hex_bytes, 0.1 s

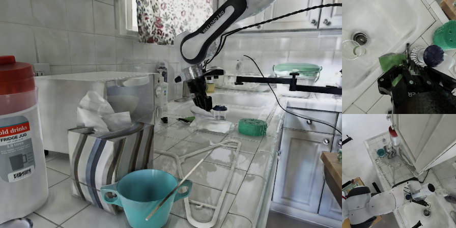R 155 234 916, 34 94 -6, 29 -17 -94, 23. Camera 257, 0 24 97, 100 -2 0

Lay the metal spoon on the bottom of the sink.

7F57FB81A800800800BA9
